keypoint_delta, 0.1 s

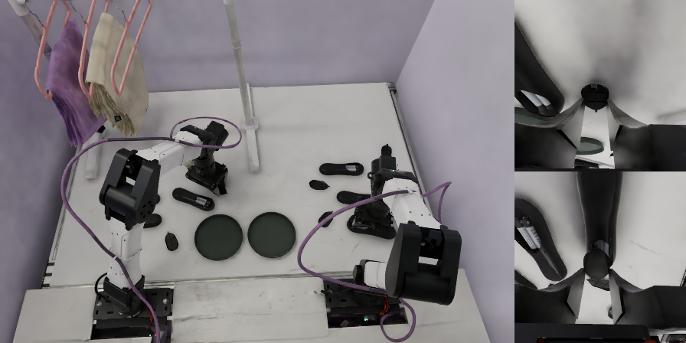R 284 922 375, 10 99 1, -26 4 -97, 33. L -134 954 496, -4 100 3, 49 -1 87, 32. Camera 967, -1 86 50, 100 1 0

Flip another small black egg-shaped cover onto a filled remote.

R499510497497501485503499505 L500500500495500492505500508
